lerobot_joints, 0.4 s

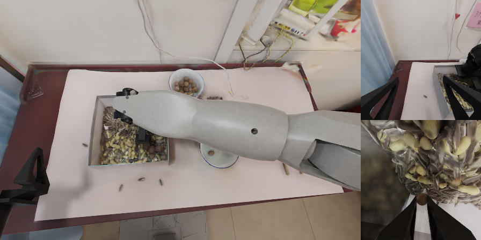R joints -54 -20 89 85 58 9 81, 554 36 55, 34 -20 -92, 14 98 -16, 21. L joints -43 4 11 -135 9 11 6, 378 295 244, 99 1 -14, 1 -100 0, 89. Camera 298 3 603, 38 -11 -92, -6 -99 10
{"right_j1.pos": -54.1, "right_j2.pos": -20.4, "right_j3.pos": 89.2, "right_j4.pos": 85.1, "right_j5.pos": 58.0, "right_j6.pos": 9.0, "right_j7.pos": 80.8, "right_grip.pos": 23, "left_j1.pos": -43.2, "left_j2.pos": 3.5, "left_j3.pos": 11.2, "left_j4.pos": -135.0, "left_j5.pos": 9.4, "left_j6.pos": 10.6, "left_j7.pos": 5.7, "left_grip.pos": 99}

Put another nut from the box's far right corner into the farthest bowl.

{"right_j1.pos": -59.1, "right_j2.pos": -26.9, "right_j3.pos": 82.4, "right_j4.pos": 93.4, "right_j5.pos": 46.9, "right_j6.pos": 15.7, "right_j7.pos": 85.6, "right_grip.pos": 20, "left_j1.pos": -43.2, "left_j2.pos": 3.5, "left_j3.pos": 11.2, "left_j4.pos": -135.0, "left_j5.pos": 9.4, "left_j6.pos": 10.6, "left_j7.pos": 5.7, "left_grip.pos": 99}
